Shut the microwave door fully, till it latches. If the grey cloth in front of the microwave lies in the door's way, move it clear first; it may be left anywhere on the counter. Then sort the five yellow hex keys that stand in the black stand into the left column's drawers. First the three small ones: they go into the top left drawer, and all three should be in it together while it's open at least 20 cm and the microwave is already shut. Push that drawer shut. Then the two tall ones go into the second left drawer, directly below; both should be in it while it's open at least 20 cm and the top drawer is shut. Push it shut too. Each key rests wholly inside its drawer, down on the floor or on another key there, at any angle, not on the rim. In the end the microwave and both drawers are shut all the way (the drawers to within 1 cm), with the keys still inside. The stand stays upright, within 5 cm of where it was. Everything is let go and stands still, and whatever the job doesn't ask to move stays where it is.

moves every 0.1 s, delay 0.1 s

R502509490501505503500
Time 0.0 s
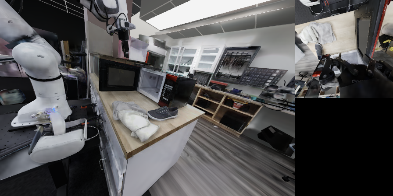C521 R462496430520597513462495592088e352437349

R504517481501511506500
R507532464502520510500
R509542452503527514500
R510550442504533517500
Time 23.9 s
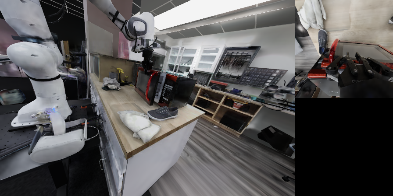C521 R509516422516598508449501586034e389433368

R533504521501490501500
R532504522501492501500
R532505523501493501500
R531505523501494501500
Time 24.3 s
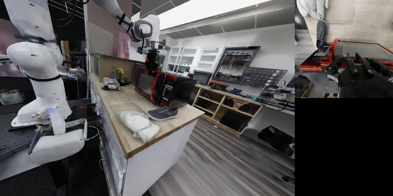C521 R515516425514599509441501581034e396435372

R537504527502495499500
R536505526503496497500
R534505526503498496500
R532505524504498495500
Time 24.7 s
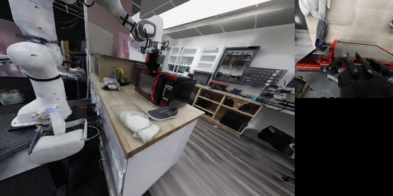C521 R517516426510599508438500578034e400436374

R527505522504499495500
R520505516503500497500
R516504514503500497500
R516504514503500497500
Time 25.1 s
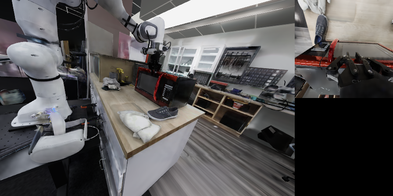C521 R520516428512599509437500578034e400436374

R516504514503500497500
R491501502503500497500
R465498491502499497500
R433501491501494497500
R407505492499489498500
R389510498497482498500
R382514502495478497500
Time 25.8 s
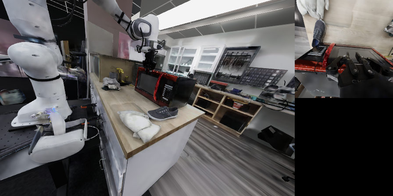C521 R501516427509599509430500571034e388433369

R381518503495476497500
R382520502494475498500
R383521501494474498500
R385520499493474498500
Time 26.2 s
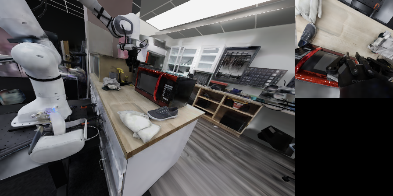C521 R467520432506600505414503551034e368433358

R386520500493474498500
R388520500493475499500
R390523502494475499500
R392526505495475501500
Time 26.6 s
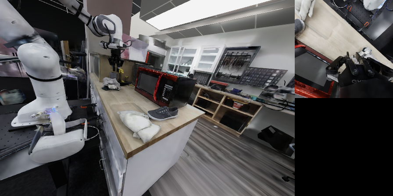C521 R434524434506600497403506525034e354437346

R394531509496476502500
R397536512497477502500
R401543516497478503500
R404548519497480504500
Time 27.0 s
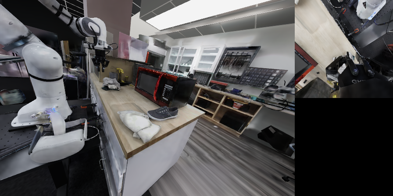C521 R401533438505600492400505499034e351441337

R411556525499482504500
R416563531499484504500
R422573537500486505500
R426580541499488507500
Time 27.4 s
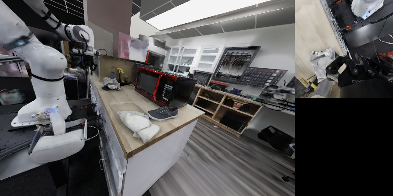C521 R375547445505599491403502477034e355438342

R433588544500491508500
R437593547499493509500
R441593549500494509500
R445592550501495508500
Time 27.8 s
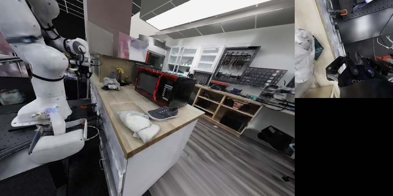C521 R358570456503600493407500464034e365434367

R448587550503495507500
R450584547505495506500
R450578544508493503500
R449575541510491500500
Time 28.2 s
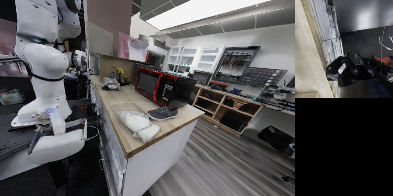C521 R346592469501600498411500454034e374440399

R452563534513490495500
R456551529515489492500
R462536523517489489500
R467524519519488488500
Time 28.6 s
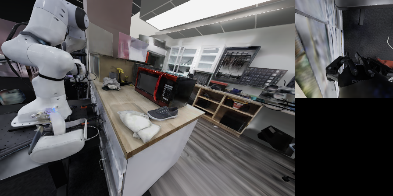C521 R335608478509599512418514444034e366451415

R472514515519488488500
R476508511519489488500
R479503509520488487500
R482500508521487486500
